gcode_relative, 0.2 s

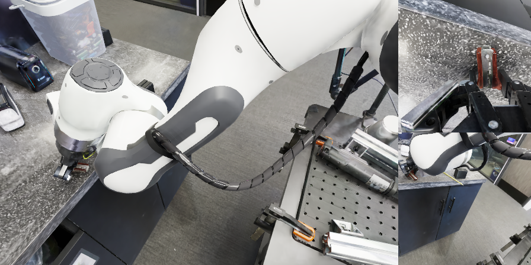R 824 275 24, 46 19 -87, -38 93 0, 29. Camera 400 382 535, 30 -54 -79, -87 -49 0

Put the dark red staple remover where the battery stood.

G91 G1 X-0.7 Y-0.7 Z0.9 A0.0 B0.0 C0.0 S67.7
